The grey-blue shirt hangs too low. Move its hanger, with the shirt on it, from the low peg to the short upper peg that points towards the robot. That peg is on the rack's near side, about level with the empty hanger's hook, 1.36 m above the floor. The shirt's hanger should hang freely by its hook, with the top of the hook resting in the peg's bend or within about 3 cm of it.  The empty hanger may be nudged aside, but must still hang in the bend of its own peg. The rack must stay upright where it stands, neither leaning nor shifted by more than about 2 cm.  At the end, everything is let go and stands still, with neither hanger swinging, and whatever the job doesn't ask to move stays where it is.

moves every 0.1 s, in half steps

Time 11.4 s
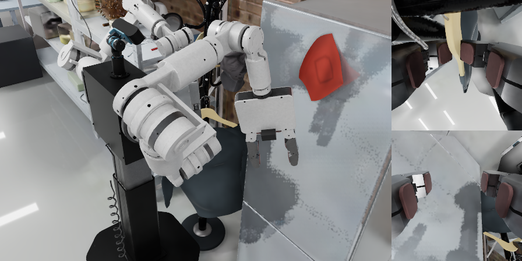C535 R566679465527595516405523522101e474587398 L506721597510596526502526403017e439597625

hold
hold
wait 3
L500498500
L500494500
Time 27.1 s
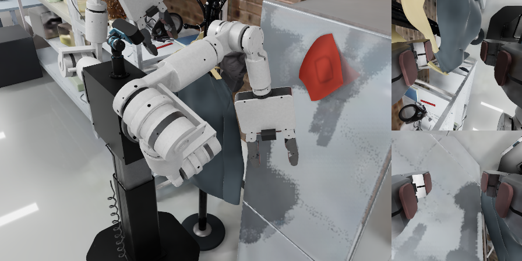C535 R565679465527595516405523522101e474587398 L471629591534592521430539441102e395573622

hold
hold
hold
hold
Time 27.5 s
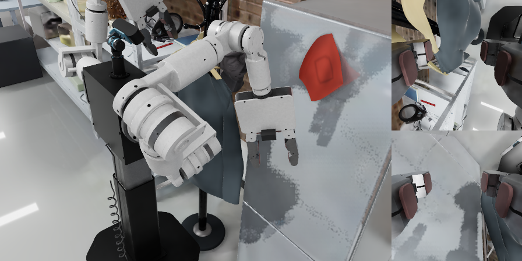C535 R565679465527595516405523522101e474587398 L471629591534592521430539441102e395573622

hold
hold
hold
hold
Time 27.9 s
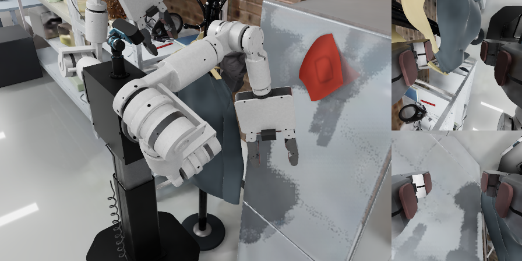C535 R565679465527595516405523522101e474587398 L471629591534592521430539441102e395573622

hold
hold
hold
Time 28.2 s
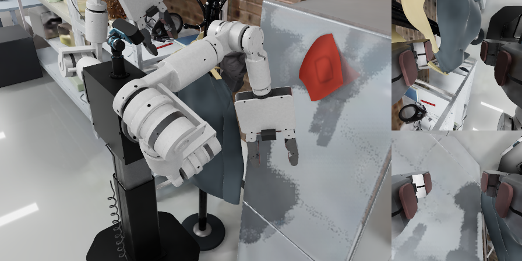C535 R565679465527595516405523522101e474587398 L471629591534592521430539441102e395573622

hold
hold
hold
hold
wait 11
done
